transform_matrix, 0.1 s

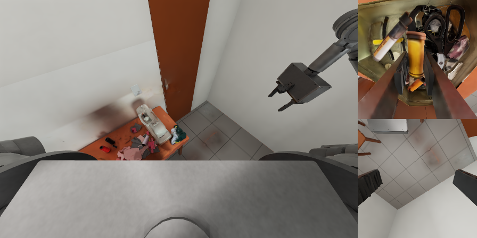R 427 -526 633, -1 -1 -100, 100 0 -1, 96. L 101 772 95, 1 0 -100, -36 -93 0, 18. Base. Camera 62 -1 1038, 53 0 -85, 0 -100 0
right matrix: -0.005 1.000 -0.013 0.427 1.000 0.005 -0.008 -0.526 -0.007 -0.013 -1.000 0.633; gripper: 0.096
left matrix: 0.935 -0.356 0.007 0.101 -0.356 -0.935 -0.003 0.772 0.007 0.000 -1.000 0.095; gripper: 0.018
base: 0.000 0.000 0.000

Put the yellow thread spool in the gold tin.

left matrix: 0.921 -0.388 0.007 0.091 -0.388 -0.922 -0.002 0.779 0.007 0.000 -1.000 0.095; gripper: 0.011
